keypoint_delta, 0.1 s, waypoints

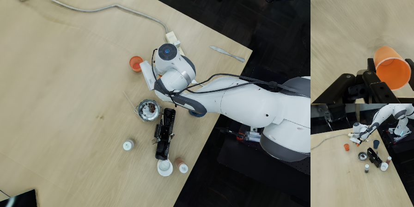R 57 966 262, 0 100 0, -38 0 92, 40. Camera 1034, 2 99 12, 100 -2 0

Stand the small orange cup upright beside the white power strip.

R550471500485499537515499463
